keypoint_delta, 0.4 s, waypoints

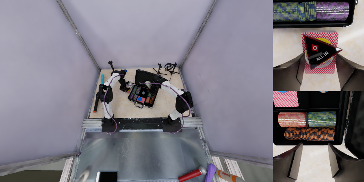R 143 870 452, -35 93 12, 41 4 91, 53. L -157 879 518, 38 90 -20, -41 -3 -91, 62. Camera 978, -4 87 49, 100 4 0

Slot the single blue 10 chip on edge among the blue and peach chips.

R439505530503501517502495507 L466481490506500510501497491
